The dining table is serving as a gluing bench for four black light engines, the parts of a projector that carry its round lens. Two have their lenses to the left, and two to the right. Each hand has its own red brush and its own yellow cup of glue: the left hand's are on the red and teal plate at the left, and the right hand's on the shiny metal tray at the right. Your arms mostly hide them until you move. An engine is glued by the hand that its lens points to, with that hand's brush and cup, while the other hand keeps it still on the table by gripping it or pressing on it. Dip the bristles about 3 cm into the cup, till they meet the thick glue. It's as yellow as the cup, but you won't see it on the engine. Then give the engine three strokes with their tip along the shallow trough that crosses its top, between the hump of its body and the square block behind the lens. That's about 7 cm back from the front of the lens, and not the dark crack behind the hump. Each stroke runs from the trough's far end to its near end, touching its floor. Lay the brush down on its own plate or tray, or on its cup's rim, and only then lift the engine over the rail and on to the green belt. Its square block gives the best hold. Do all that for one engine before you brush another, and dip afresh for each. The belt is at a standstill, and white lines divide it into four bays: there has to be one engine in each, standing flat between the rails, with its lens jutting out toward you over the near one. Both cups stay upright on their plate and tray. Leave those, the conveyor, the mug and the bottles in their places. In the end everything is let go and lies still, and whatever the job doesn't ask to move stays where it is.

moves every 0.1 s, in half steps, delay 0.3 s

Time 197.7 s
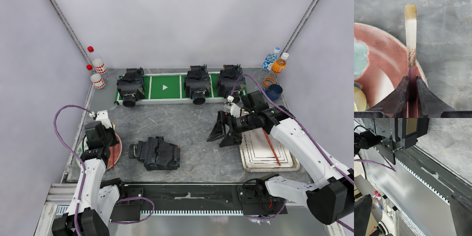C560 R527667319428570505570572501083 L417697340490562577598493519007

L444488505511470517494
L444484505510470518494
L445486503507470517494
L444486501507470517494
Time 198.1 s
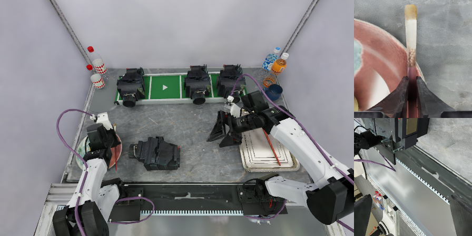C560 R527667319428570505570572500083 L417700341489561579598491520007

L444486501507470517494
L445488500507472517494
L450492495501474515494
L458494493500476513494
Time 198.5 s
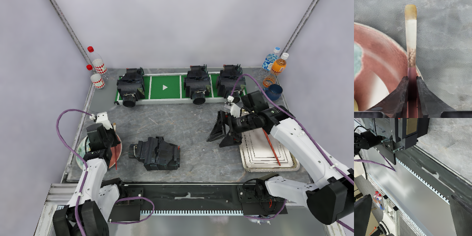C560 R527667319428570505570572500083 L416699342489559580597491521007

L466496491498480513494
L473498492499484510494
L480498493498490508494
L488500495498494505494
